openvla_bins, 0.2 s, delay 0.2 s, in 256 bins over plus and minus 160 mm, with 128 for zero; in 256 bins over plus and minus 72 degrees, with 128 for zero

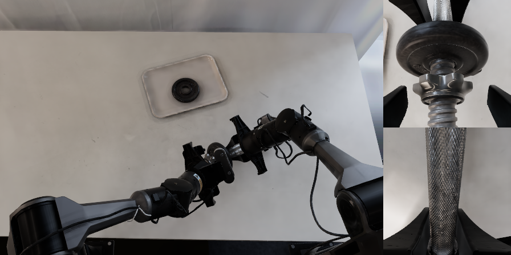R 113 69 876, -53 35 78, 44 89 -10, 25. L 41 105 837, 29 -15 94, 36 93 3, 81. Camera 930, -1 -41 -91

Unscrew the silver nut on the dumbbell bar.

128 128 128 128 128 128 0 128 128 128 148 119 142 209
